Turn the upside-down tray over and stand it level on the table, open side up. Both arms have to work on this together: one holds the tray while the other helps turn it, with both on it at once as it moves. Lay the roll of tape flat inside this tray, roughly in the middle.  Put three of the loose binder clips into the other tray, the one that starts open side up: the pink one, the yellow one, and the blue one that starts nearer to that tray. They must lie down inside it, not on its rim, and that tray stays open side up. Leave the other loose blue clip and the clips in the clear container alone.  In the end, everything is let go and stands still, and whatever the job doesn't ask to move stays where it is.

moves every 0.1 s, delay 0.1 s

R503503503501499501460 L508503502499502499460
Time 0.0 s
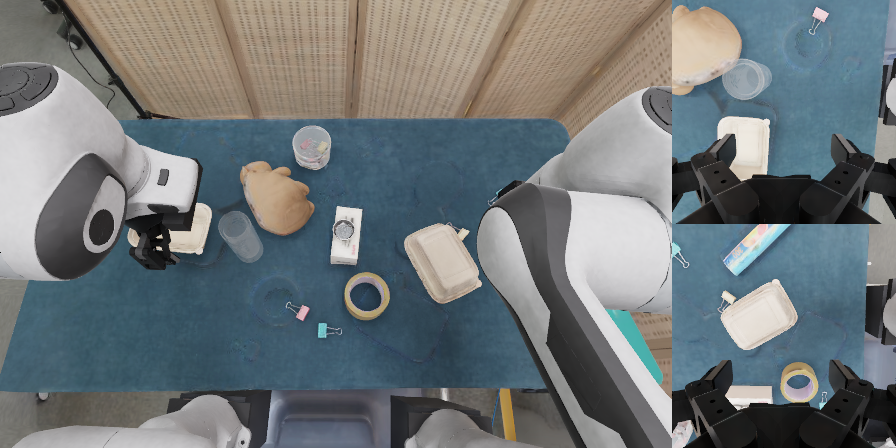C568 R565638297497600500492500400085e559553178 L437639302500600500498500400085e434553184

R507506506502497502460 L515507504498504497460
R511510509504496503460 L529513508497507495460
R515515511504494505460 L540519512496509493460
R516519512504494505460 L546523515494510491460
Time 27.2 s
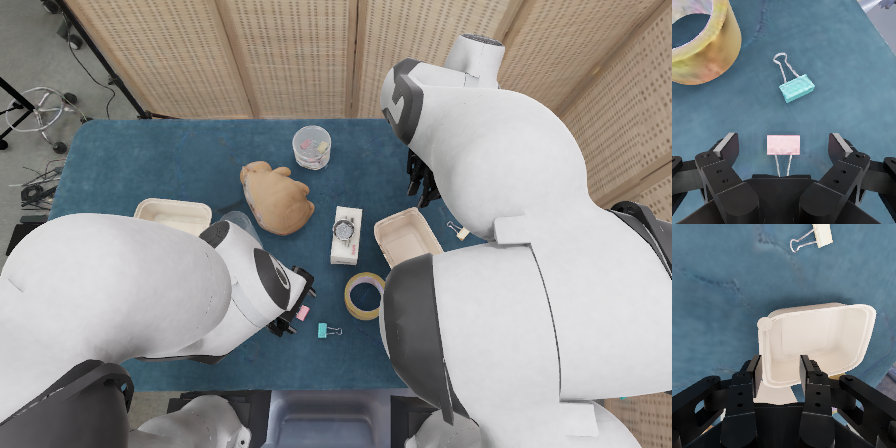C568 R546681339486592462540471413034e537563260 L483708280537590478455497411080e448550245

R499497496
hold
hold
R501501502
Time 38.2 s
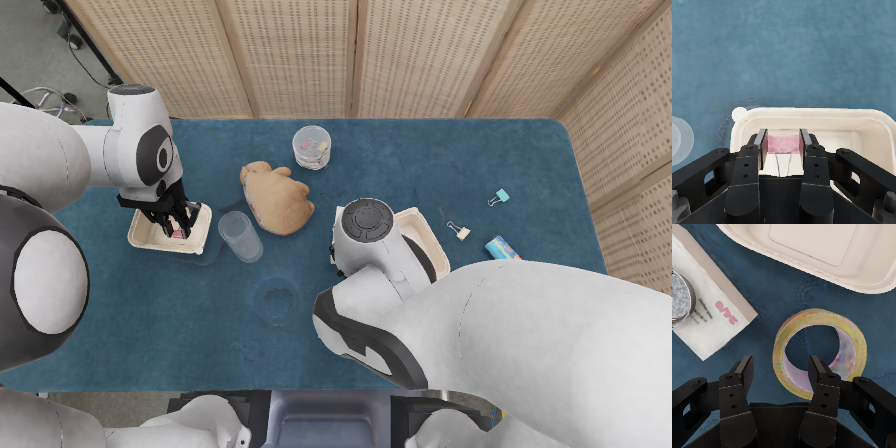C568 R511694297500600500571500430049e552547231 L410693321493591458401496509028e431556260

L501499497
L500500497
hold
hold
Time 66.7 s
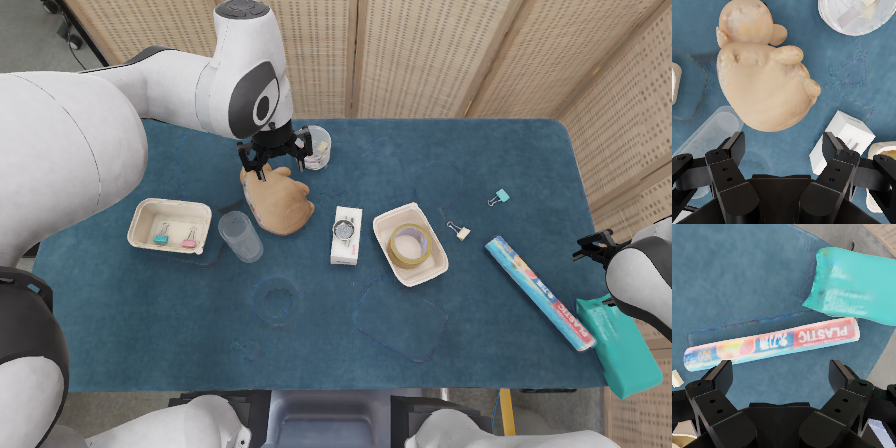C568 R624672292500600500542500409085e586551196 L474664345503599485594503533070e436551251

L546503496497495495500
L547504496497494496500
L551505496497494496500
L544505497498495496500
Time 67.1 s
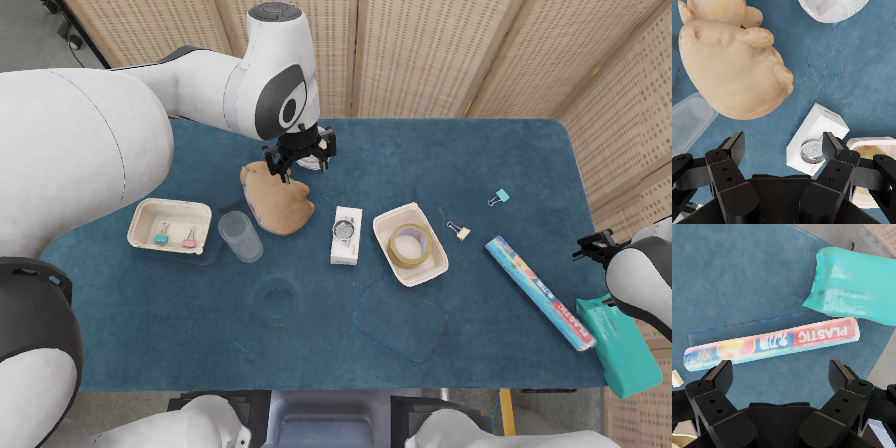C568 R624672292500600500542500409085e586551196 L486665344504599484592502538070e437553254

L545506498498496496500e509509516
L546506499498495497500
L550506499498494497500
L542505499498495497500
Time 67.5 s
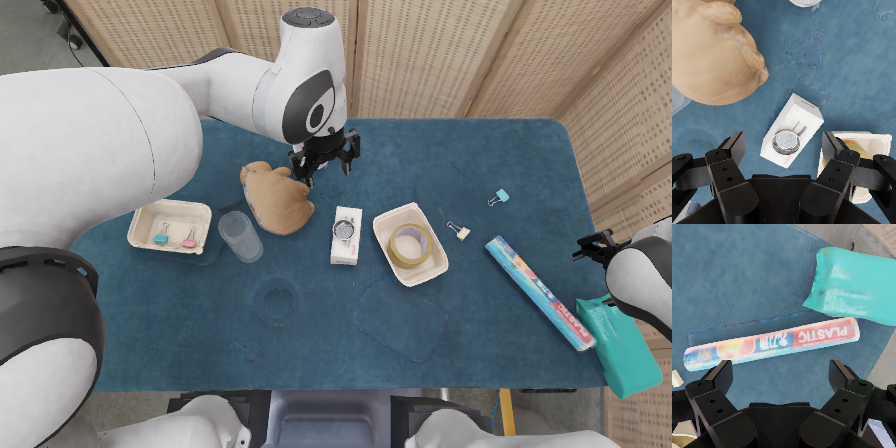C568 R624672292500600500542500409085e586551196 L498666343506599484590501543070e440555258

L542506500498495497500
L542507501498495498500
L546508501499495498500
L539507502499496498500
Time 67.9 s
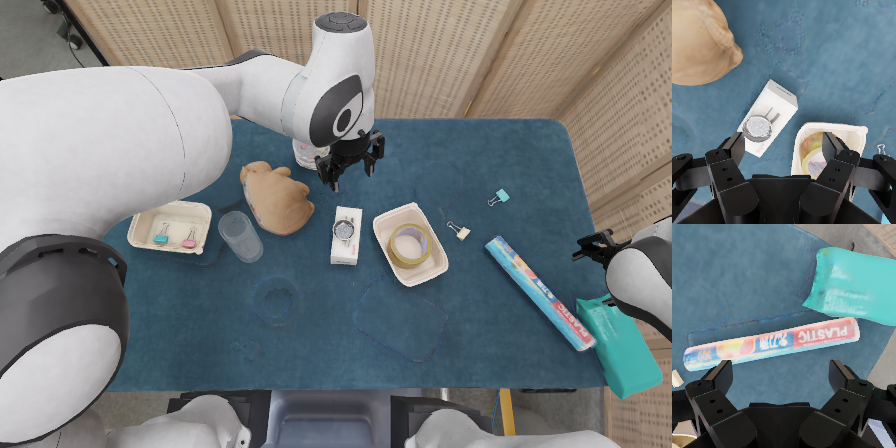C568 R624672292500600500542500409085e586551196 L510667342508598484588500548070e443557262

L541507501499496498500
L543507501499495499500
L547507502499495499500
L539506501499496499500
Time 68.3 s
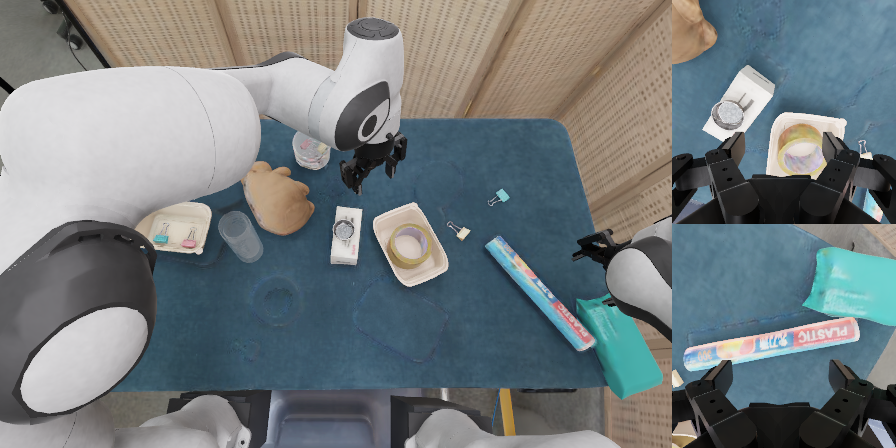C568 R624672292500600500542500409085e586551196 L522668342510598484585500553070e446560266

L541509500499496499500
L541511499498495499500
L545513498499495499500
L537511499499496498500e519515512
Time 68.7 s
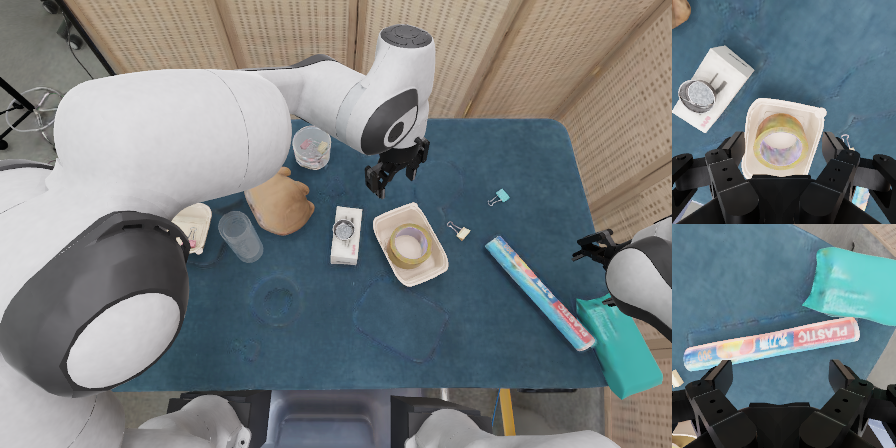C568 R624672292500600500542500409085e586551196 L533670341510598485582501557070e450564270

L539514496499496498500
L539516495499495498500
L544517492499494498500
L536514494498496498500
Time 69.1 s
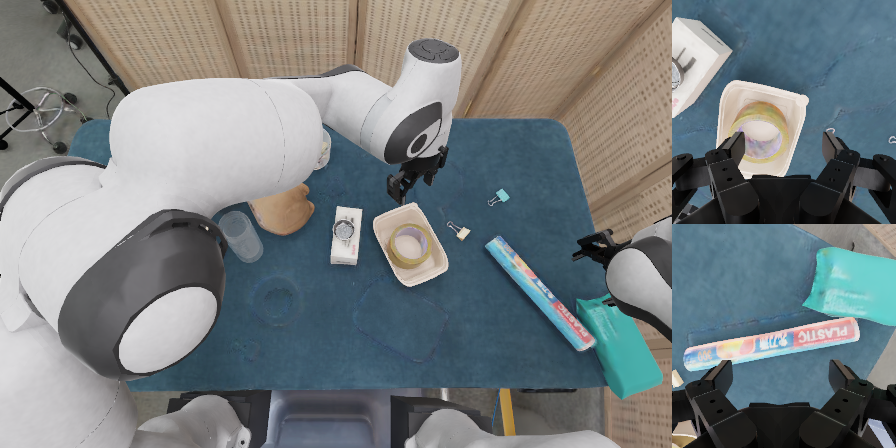C568 R624672292500600500542500409085e586551196 L544675339511598485579500562070e456568272

L537515494499496499500
L538517495499496499500
L543519494499494499500
L536515495499496499500
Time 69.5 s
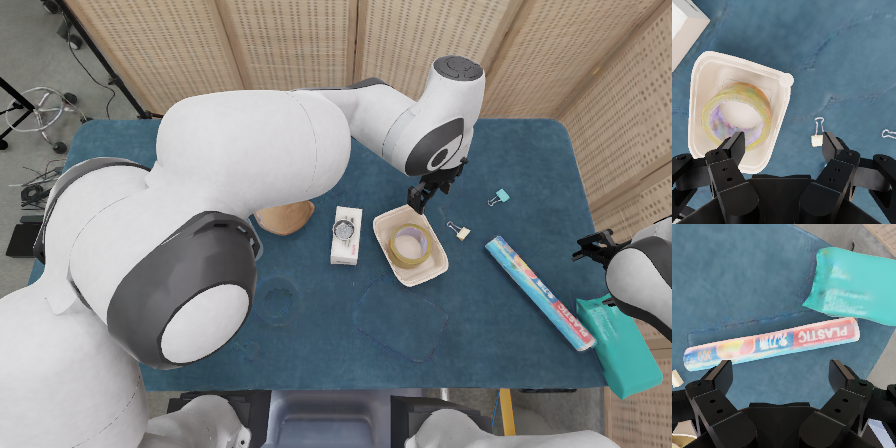C568 R624672292500600500542500409085e586551196 L553678336512598485576501565070e461572274

L538516495499496499500
L540517495499495498500
L544518495500494498500
L536515496500496498500
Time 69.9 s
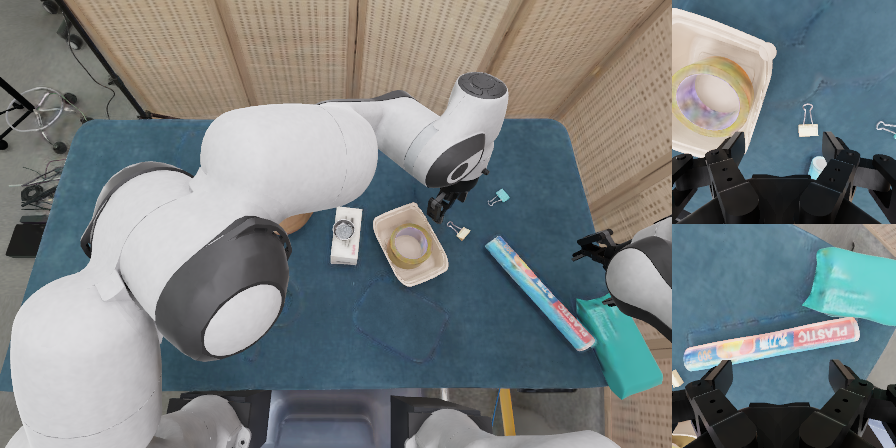C568 R624672292500600500542500409085e586551196 L565684333513598485572501570070e468578276

L536519495500496499500
L536522495499496499500
L532521497499496499500
L526528498499497498500e523525501
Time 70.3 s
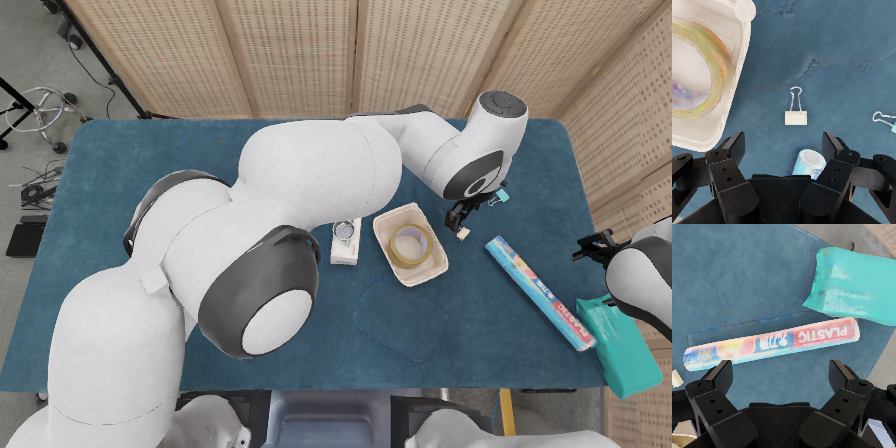C568 R624672292500600500542500409085e586551196 L575690331514598486569501573070e474584277

L519531500e520523500
L513528501
L510524499498498498500
L509519498497498497500
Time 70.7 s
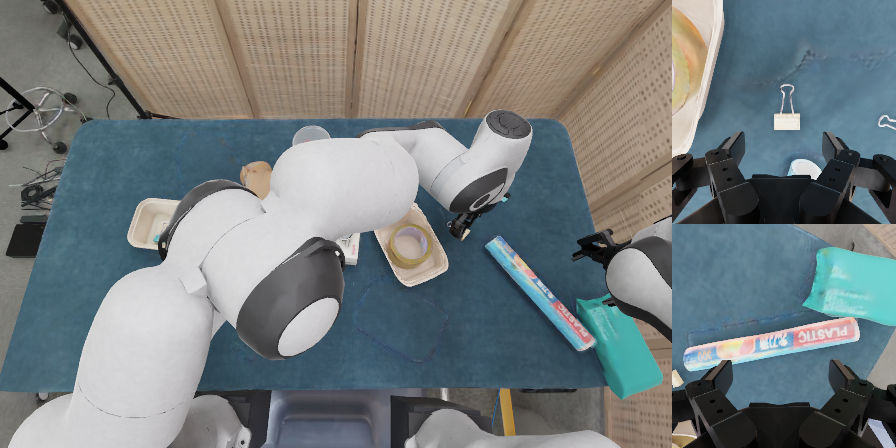C568 R624672292500600500542500409085e586551196 L578699330513599488568500573070e479590277

L507515498497498497500
L507512498497499497500
L506510498497499497500
L507507498497499497500
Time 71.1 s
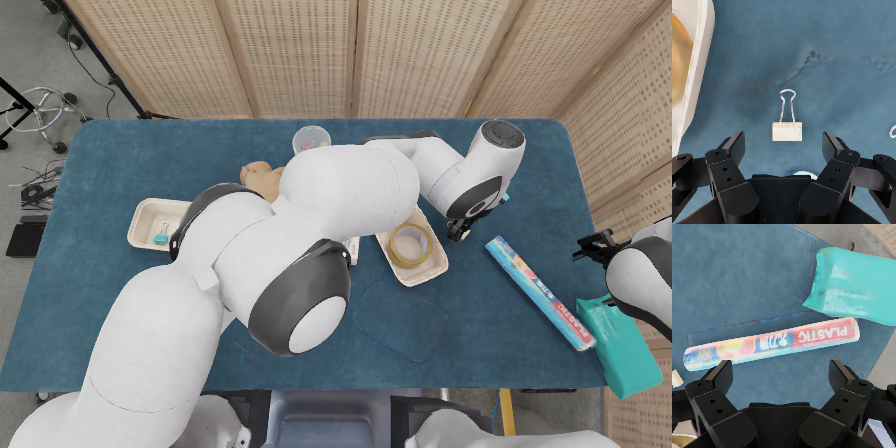C568 R624672292500600500542500409085e586551196 L579705330513598488567501574070e481593278

L507506498498499497500
L507506498498499497500
L507507498498499497500
L506506498498499497500
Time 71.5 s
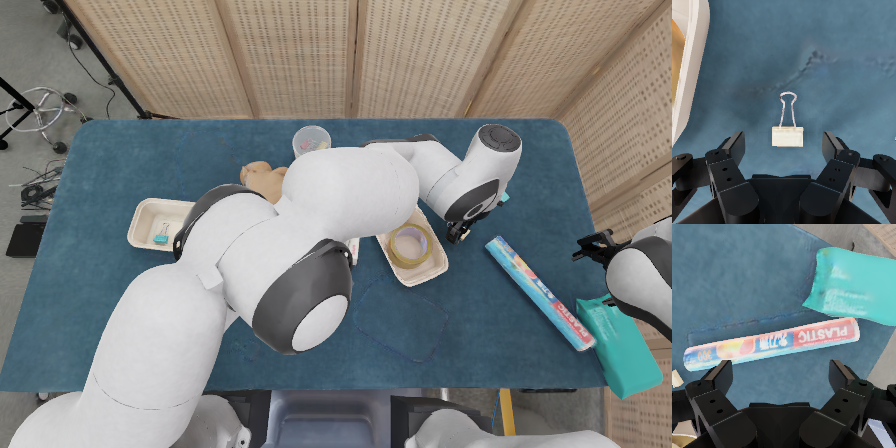C568 R624672292500600500542500409085e586551196 L579707330513598488567500574070e481594278

L506504498497499497500
L506502499497499497500
L506499499498499498500e504502497
L506498499498499497500e504501497
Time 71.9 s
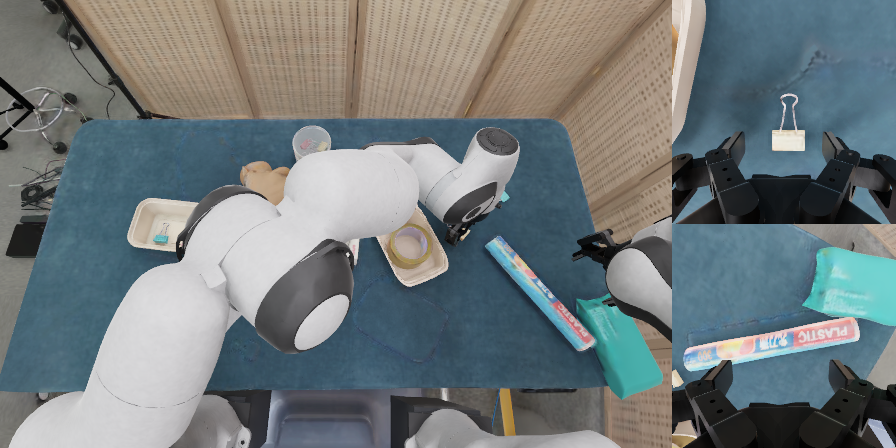C568 R624672292500600500542500409085e586551196 L579709330513598488567500574070e481595278

L506498499498500497500
L507497497497500497500
L505497498498501498500
L503497499
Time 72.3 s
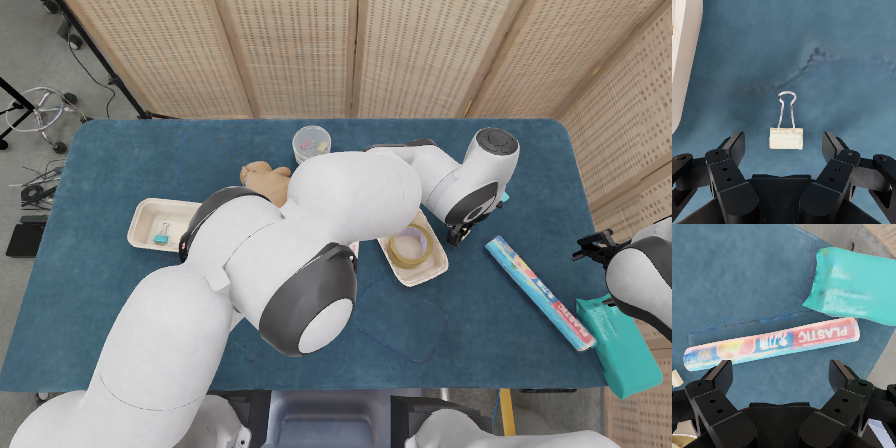C568 R624672292500600500542500409085e586551196 L580709330514598487566500575070e482595278

L501499500
hold
hold
hold
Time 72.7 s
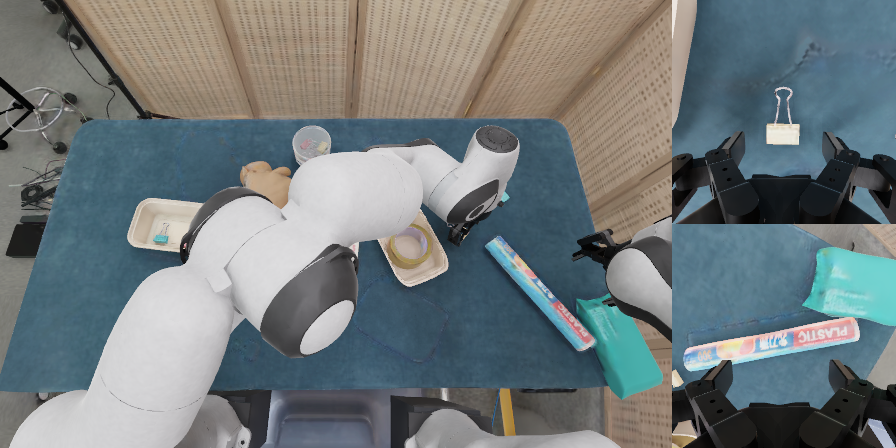C568 R624672292500600500542500409085e586551196 L581708330515598487567500575070e483595278

hold
hold
hold
hold
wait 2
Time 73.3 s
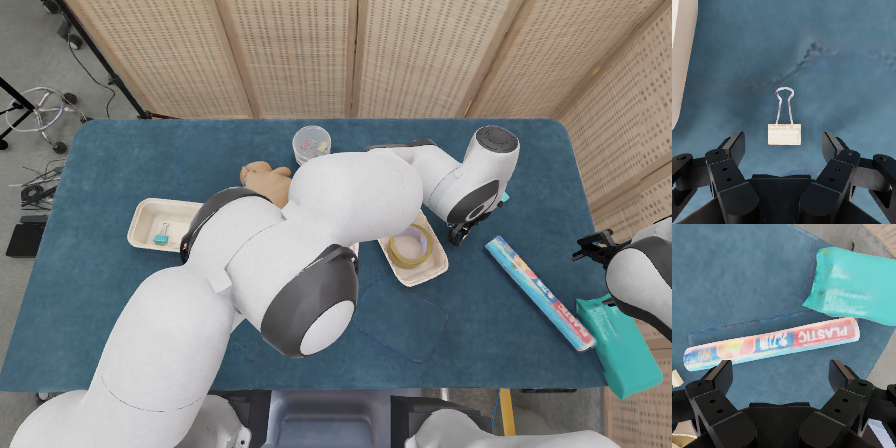C568 R624672292500600500542500409085e586551196 L580709329515598486567500574070e483595278

hold
L500500500500500500460
L500500500500500500460
L500500500500500500460
L500500500500500500460
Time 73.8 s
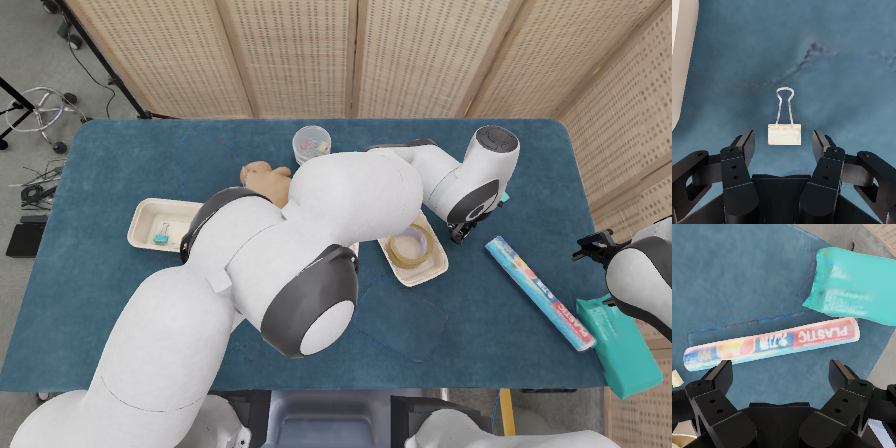C568 R624672292500600500542500409085e586551196 L580709329515598486567500574045e483595278

L500500500500500500462
L499500500500500500472
L499501500500500500472
L499501500500500500472
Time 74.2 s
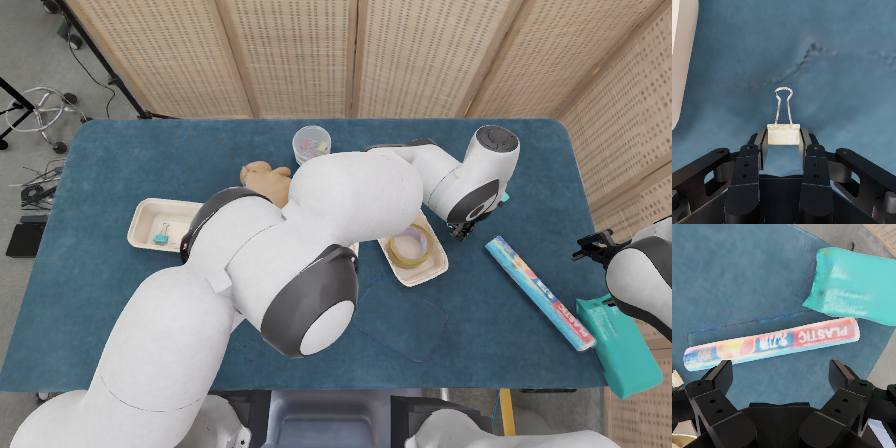C568 R624672292500600500542500409085e586551196 L580708330515598486567500574028e483595278

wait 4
L500495500
L500489500
L494475502
L489462504500502500490
L474449510499504500490
L460441514499507500490
L445439517499509499490
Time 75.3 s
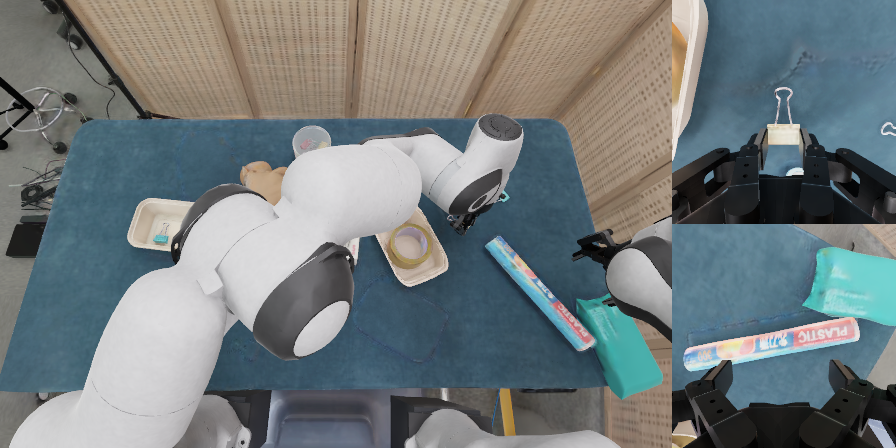C568 R624672292500600500542500409085e586551196 L578701333514598486569500573028e480591277

L436440517499510500490
L432443515499510500490
L432445513499511500490
L434447511499511500490
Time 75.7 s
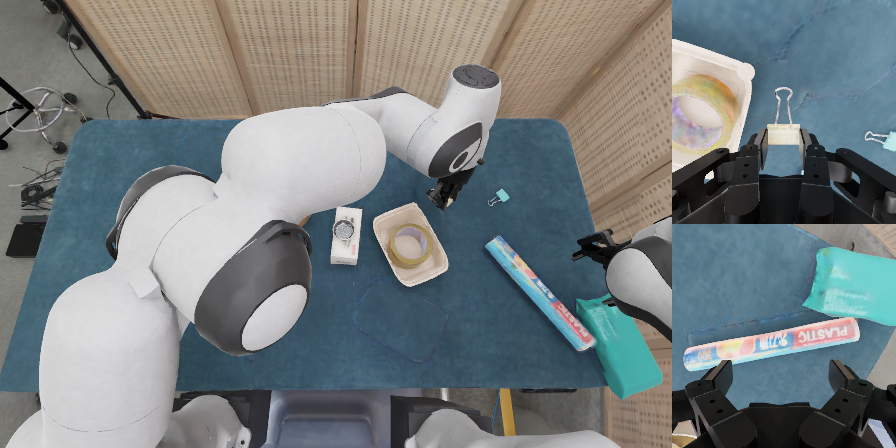C568 R624672292500600500542500409085e586551196 L562685342514598485575500566028e470580277

L435449510500511500490e467460479
L440460504500510500490e471464478
L443471499500509501490
L445480496500508501490
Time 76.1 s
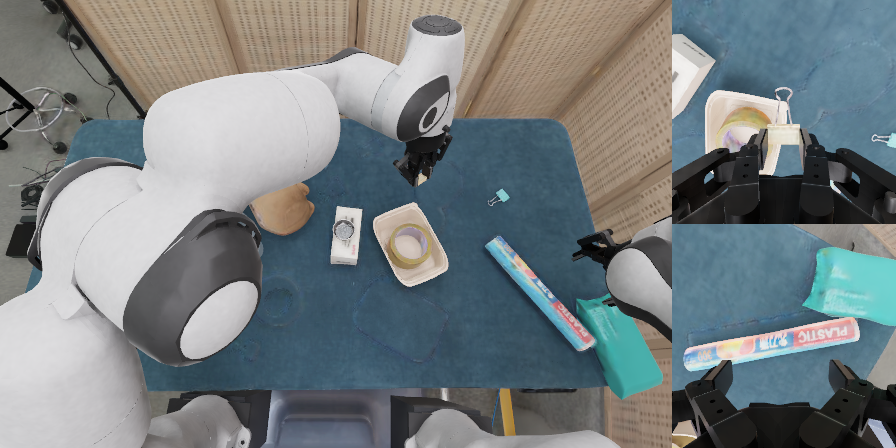C568 R624672292500600500542500409085e586551196 L544671348513598483582499557028e460571274

L461489493500505501490
L460493491500505501490
L457496490500505501490
L450496489500506501490
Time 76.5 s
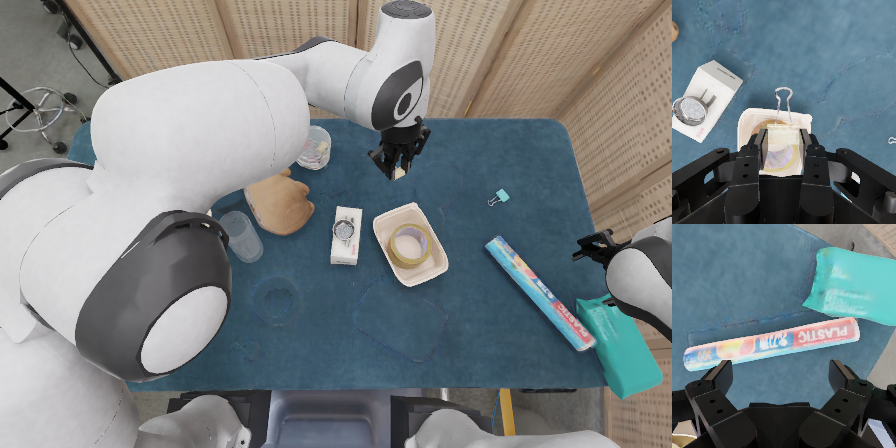C568 R624672292500600500542500409085e586551196 L532668349511598482586500551028e455566271

L456496490500504501490
L453495491501504500490
L452494491501505500490
L448495491501506500490
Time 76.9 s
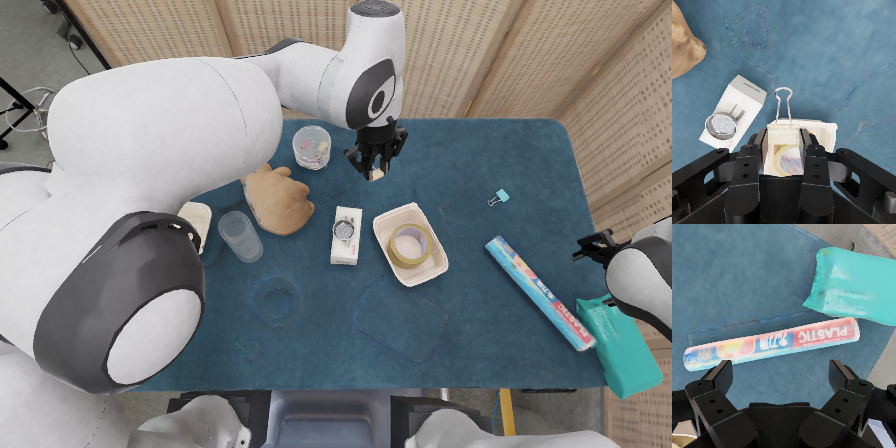C568 R624672292500600500542500409085e586551196 L520668348510597480589500546028e451563268

L456495491502504501490
L455495491502504501490
L454496491502505500490
L451496491502506500490
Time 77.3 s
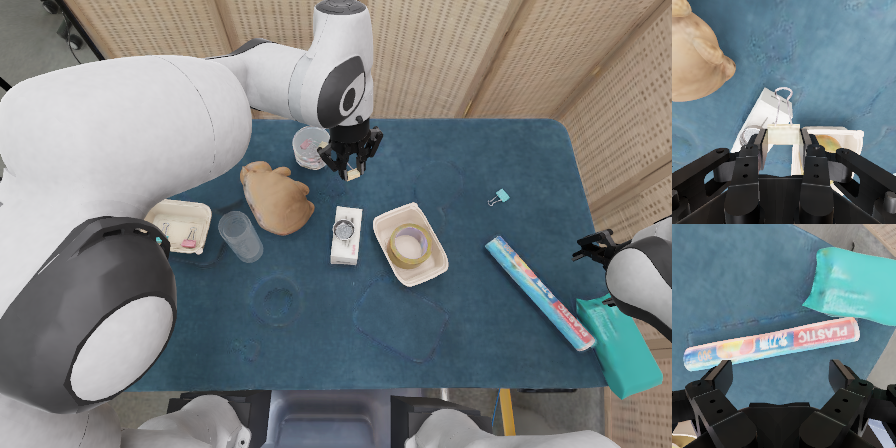C568 R624672292500600500542500409085e586551196 L509668348509597479591501542028e447560265

L458496492502504500490
L456496492502504500490
L455496491502504500490
L451497491502505500490
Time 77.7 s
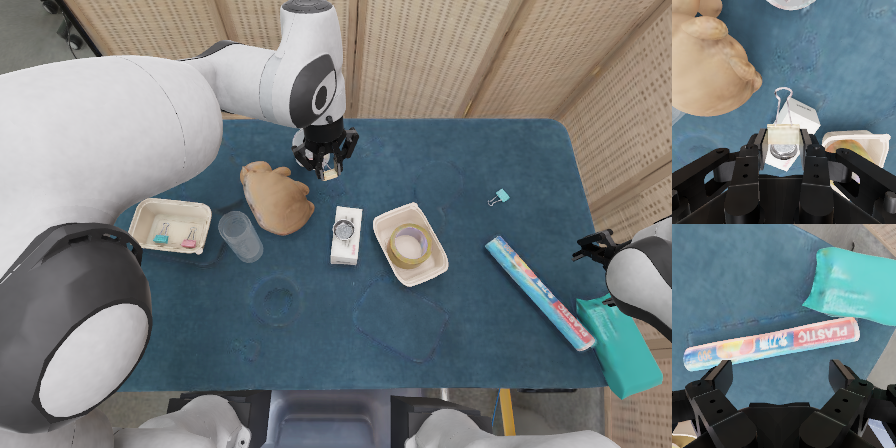C568 R624672292500600500542500409085e586551196 L497668348508597479593501537028e444557262

L459497491502504500490
L457496492502504500490
L456496492502505500490
L452496492502506500490
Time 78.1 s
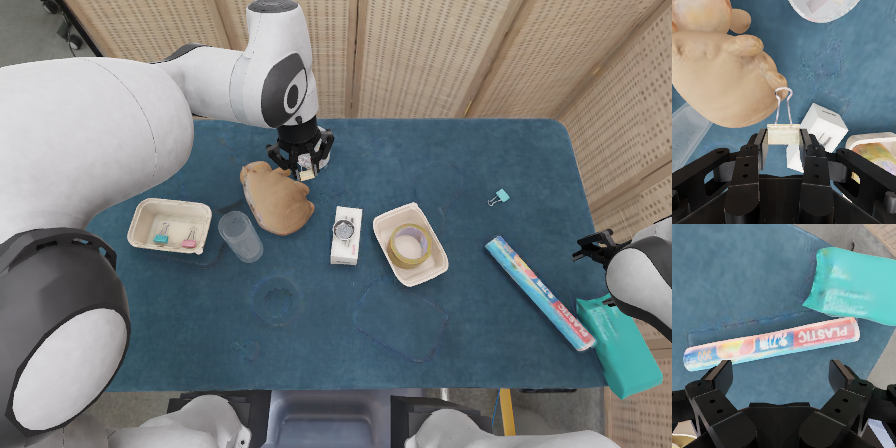C568 R624672292500600500542500409085e586551196 L483668347507597478595500531028e441555259

L459497492502504501490
L457497491502504501490
L456496491502505501490
L452496491502506501490
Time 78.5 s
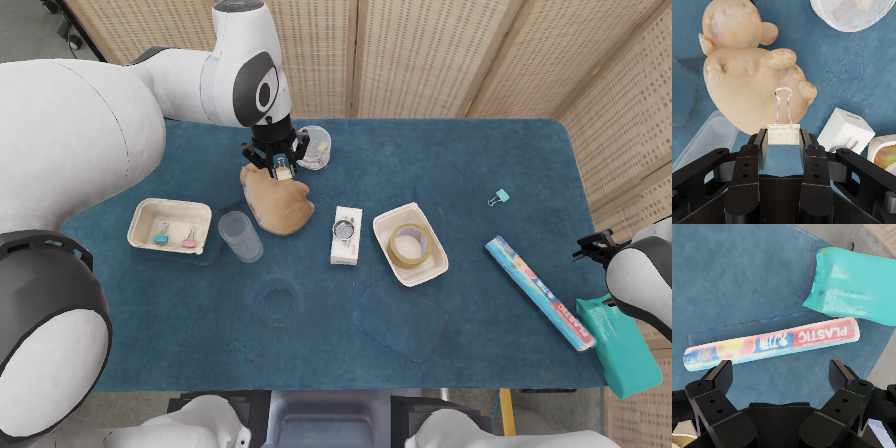C568 R624672292500600500542500409085e586551196 L471668347506597478597499526028e438554256

L459496491502505501490
L456497491501505502490
L454497491501506502490
L450497491501507502490
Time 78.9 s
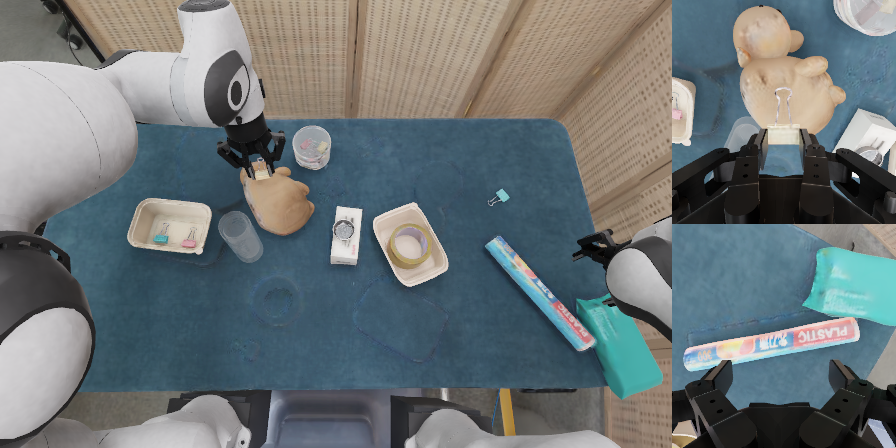C568 R624672292500600500542500409085e586551196 L459668347507597478598498521028e436553255

L457497490501505503490
L455500487501506503490
L454502484501506504490
L449505482501508504490
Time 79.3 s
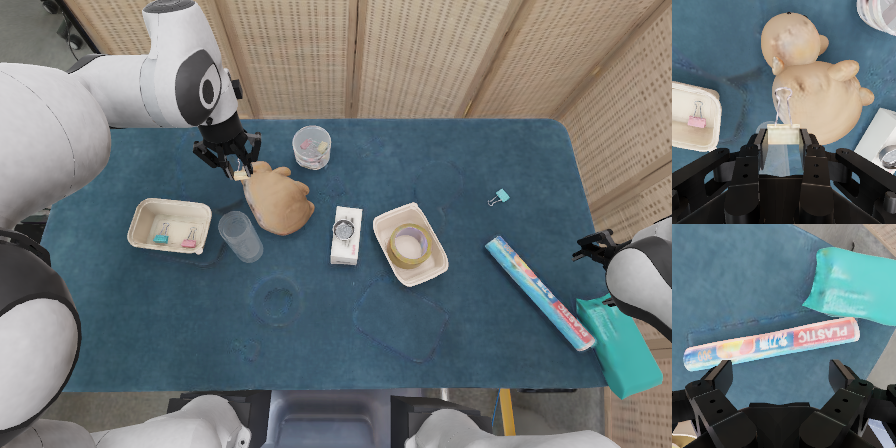C568 R624672292500600500542500409085e586551196 L448668347507597478599496516028e434552254

L458504484502506505490
L458508482502506505490
L458511480503507505490
L455515477503508505490
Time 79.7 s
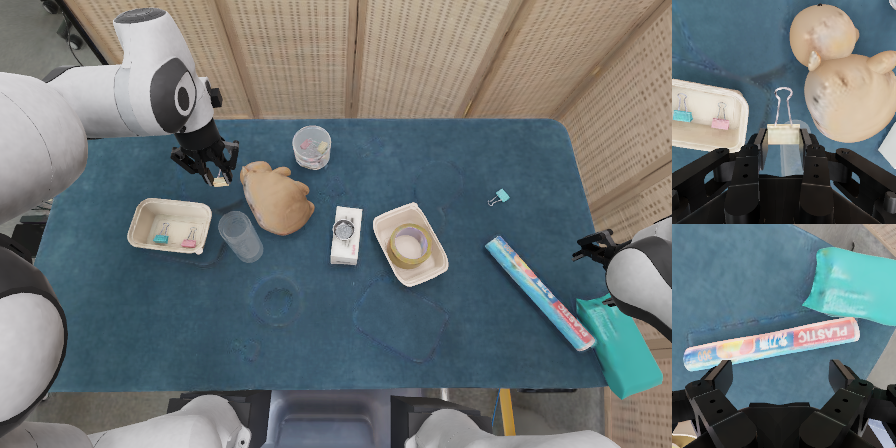C568 R624672292500600500542500409085e586551196 L437671343506597477599496511028e432552252

L461512479502507504490
L460513478502507504490
L459513478502507505490
L455515477503508505490
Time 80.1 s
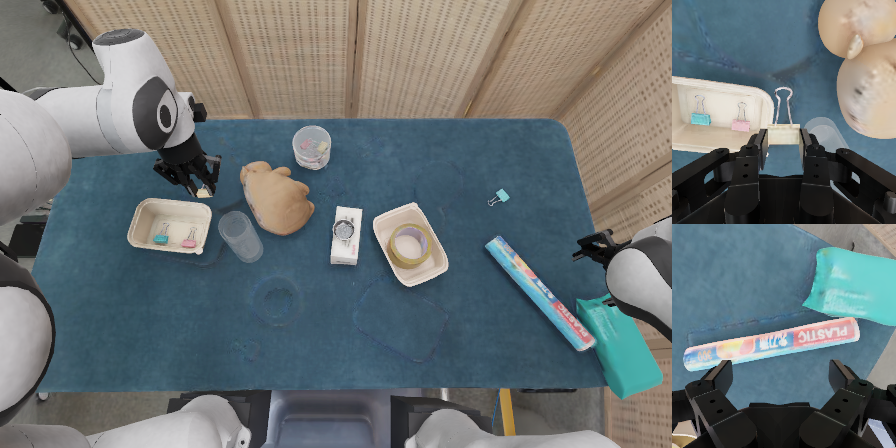C568 R624672292500600500542500409085e586551196 L428675339505597477600496506028e430551251

L462512479502507505490
L461513478502507504490
L460514477502507504490
L460515477502508504490
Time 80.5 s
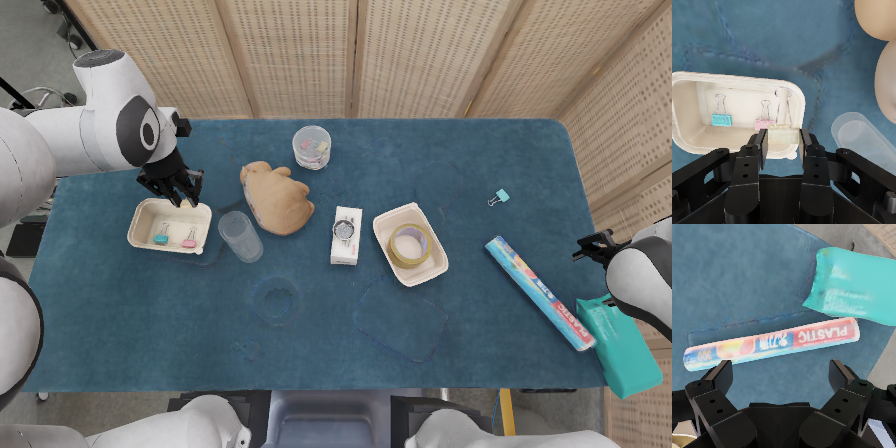C568 R624672292500600500542500409085e586551196 L417681334504597477600496500028e428551251

L465513479502507504490
L471514482502506504490
L477514486502505504490
L481514489501505504490
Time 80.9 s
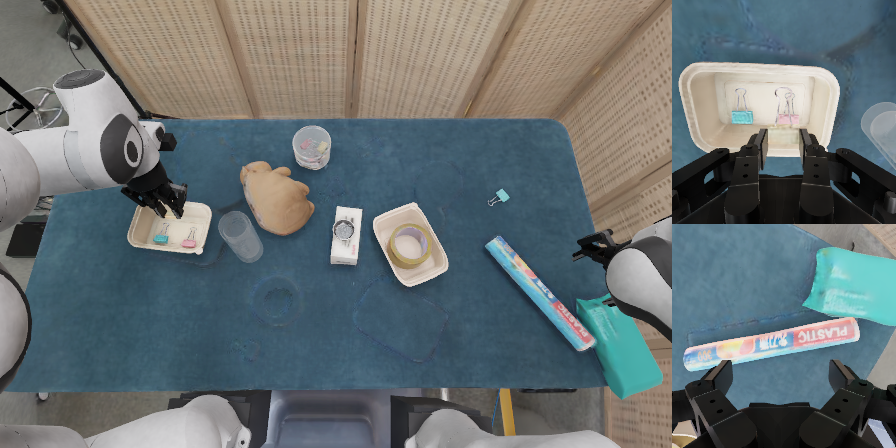C568 R624672292500600500542500409085e586551196 L408685330502598478600497495028e426552251

L483514490501504504490
L485513492501504504490
L486513493501503503490
L488513495501503503490
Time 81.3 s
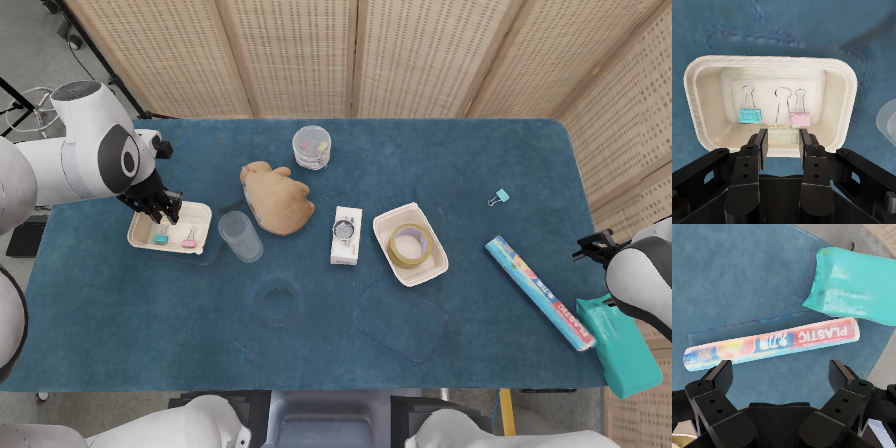C568 R624672292500600500542500409085e586551196 L404688328501598478600497493028e425552251

L490513496501503503490
L491513496501503503490
L492513496501503503490
L492510496501502503490
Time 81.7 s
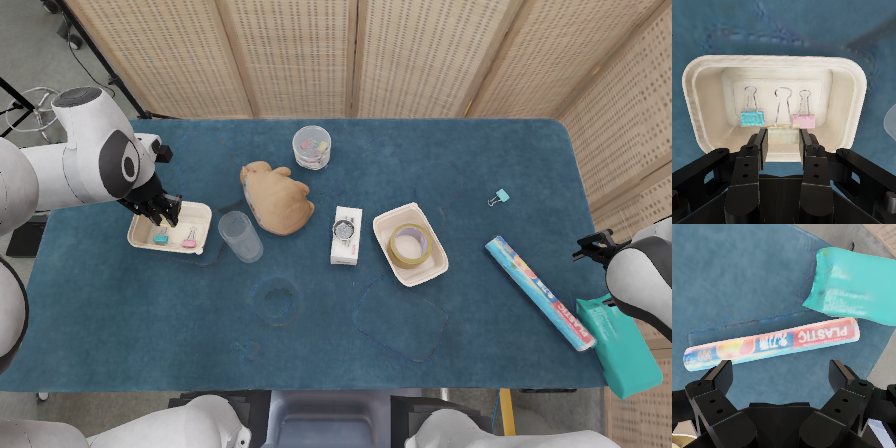C568 R624672292500600500542500409085e586551196 L403691327501598479600497492028e424552252

L493507496501502503490
L493505497501502503490
L493503497501502503490
L493503497501502503490
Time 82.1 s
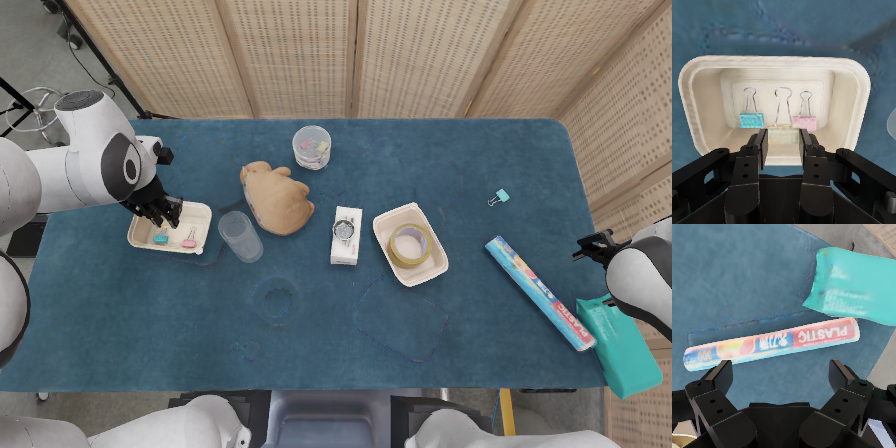C568 R624672292500600500542500409085e586551196 L403692327501598479600497492028e424553253

L493503497500502503490
L494503497500502503490
L497502497
hold
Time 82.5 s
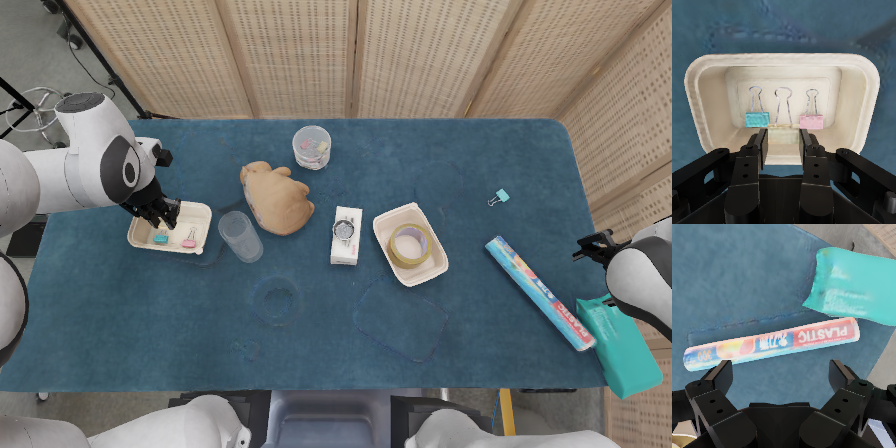C568 R624672292500600500542500409085e586551196 L401693327499598479599499490028e424553253

hold
hold
L502499501
L501499501
